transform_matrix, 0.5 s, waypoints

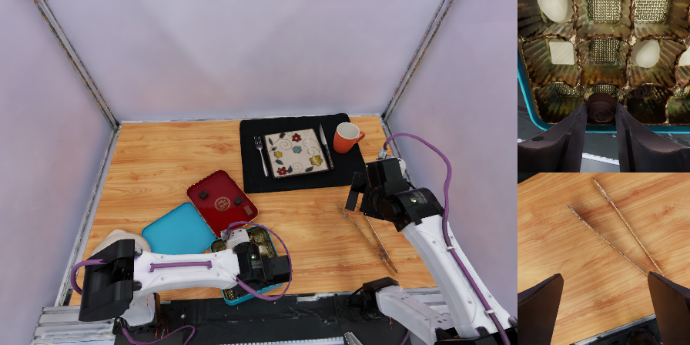R 229 -304 184, 55 -23 -80, -35 -94 3, 84. L 70 43 68, 33 11 -94, 30 -95 -1, 28. Camera -99 23 874, 55 -3 -83, -5 -100 1
right matrix: 0.756 -0.352 0.551 0.229 -0.265 -0.935 -0.234 -0.304 0.598 0.031 -0.801 0.184; gripper: 0.084
left matrix: 0.897 0.298 0.327 0.070 0.278 -0.955 0.108 0.043 0.345 -0.006 -0.939 0.068; gripper: 0.028

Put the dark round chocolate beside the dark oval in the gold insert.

right matrix: 0.756 -0.352 0.552 0.229 -0.265 -0.936 -0.234 -0.304 0.599 0.031 -0.800 0.184
left matrix: 0.899 0.290 0.328 0.070 0.267 -0.957 0.112 0.040 0.346 -0.013 -0.938 0.062; gripper: 0.043
